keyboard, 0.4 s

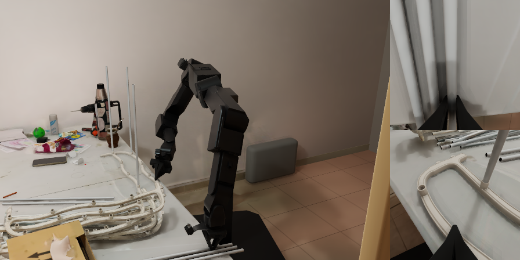R -188 885 1751, -25 45 -86, -96 -1 28, 0. L 62 897 1227, -3 100 -1, -32 0 95, 9. Base. Camera 910, 0 34 94, 100 0 0

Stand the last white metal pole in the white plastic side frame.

L> d16 r53 w2 k5 j15 x9
